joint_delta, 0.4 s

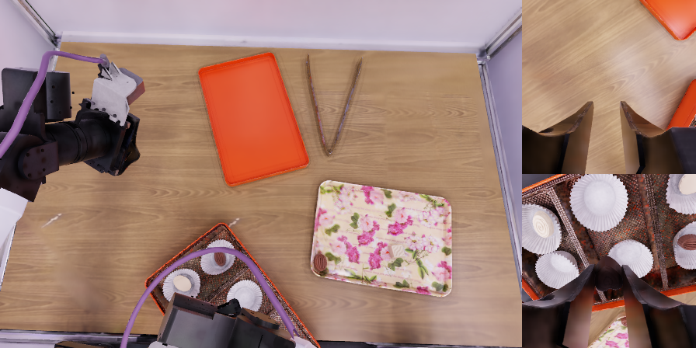R joints 73 102 85 -55 -15 -37, 83 59 119, -16 35 -92, 92 39 -1, 28. L joints -6 94 88 -52 12 20, 381 244 197, 50 -28 -82, -49 -87 -1, 29. Camera 171 3 752, 29 1 -96, 3 -100 0

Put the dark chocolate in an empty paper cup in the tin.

R529538527516476450495 L500500500500500500499
